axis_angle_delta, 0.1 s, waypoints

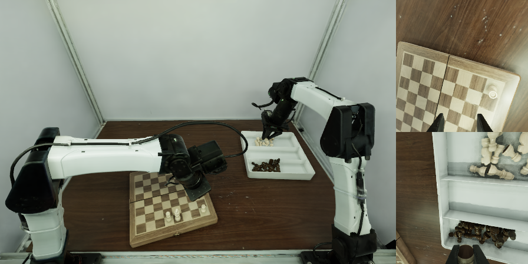R 428 -282 134, 2 25 -97, -2 -97 -25, 16. L 184 7 139, 38 -17 -91, -84 -48 -26, 33. Camera -177 6 656, 78 0 -63, -1 -100 -1

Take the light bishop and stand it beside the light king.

right position: -2.2 3.3 -0.2; rotation: 0.40 0.54 -0.74 10.0; gripper: 0.0
left position: 1.6 -2.4 1.3; rotation: -0.65 -0.69 0.30 10.0; gripper: 3.4
